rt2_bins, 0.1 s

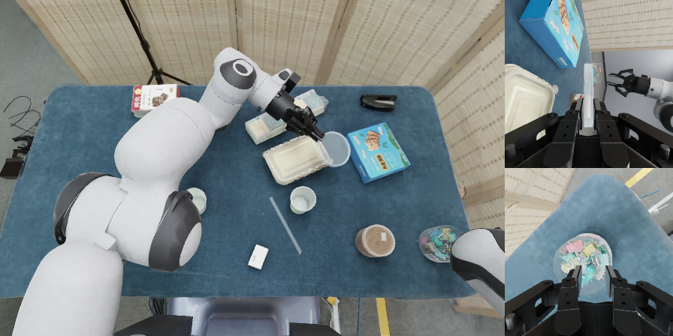R 315 -548 122, 13 -8 -99, -80 58 -15, 29. L 602 -190 148, -50 -81 -29, -15 -25 96, 12. Camera 244 -36 821, 35 2 -94, 6 -100 0

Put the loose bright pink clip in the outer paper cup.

0 131 126 129 125 136 139 169 128 128 128 128 128 128 255
